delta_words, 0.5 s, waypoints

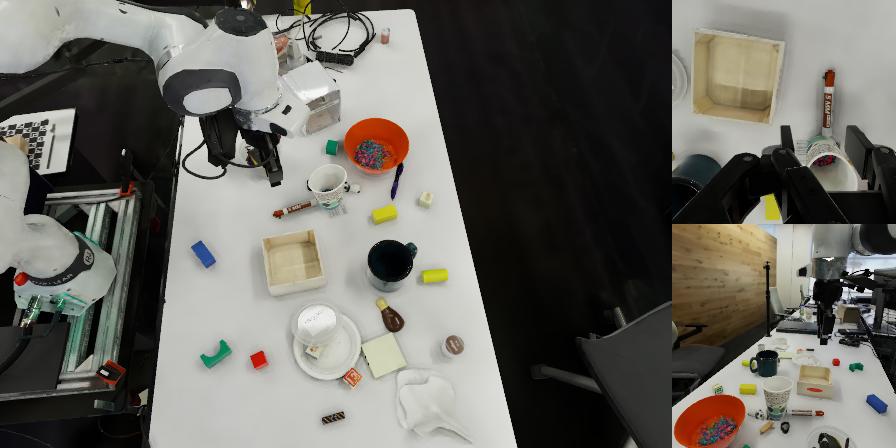R -136 744 498, 0 100 -8, -34 7 94, 44. Camera 999, 0 89 45, 100 1 0

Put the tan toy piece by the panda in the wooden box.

R right 103 down 63 away 143 tipnear 2 ccw 18 tipleft 4
